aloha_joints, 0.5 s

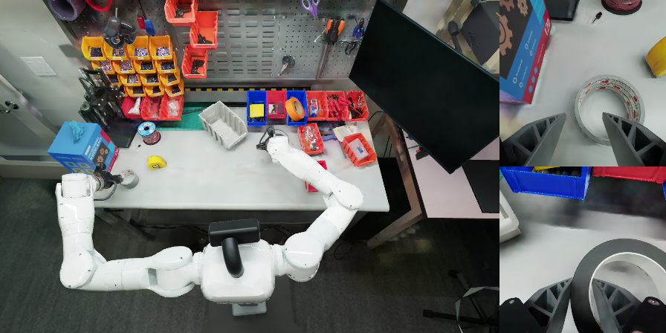R joints -14 -40 18 -97 122 40 -60, 599 -186 78, 64 4 -77, 6 -100 0, 19. L joints 51 -2 -56 -74 -59 52 -35, 485 562 81, 56 -7 -82, -12 -99 0, 35. Camera -153 -39 1189, 50 -3 -87, -10 -100 -2
[0.895, -0.038, -0.977, -1.295, -1.024, 0.910, -0.618, 0.46, -0.245, -0.703, 0.307, -1.701, 2.136, 0.706, -1.050, 0.24]

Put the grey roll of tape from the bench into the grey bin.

[0.854, -0.153, -0.970, -1.190, -0.887, 0.891, -0.671, 0.44, -0.233, -0.620, 0.393, -1.749, 2.267, 0.660, -0.966, 0.00]
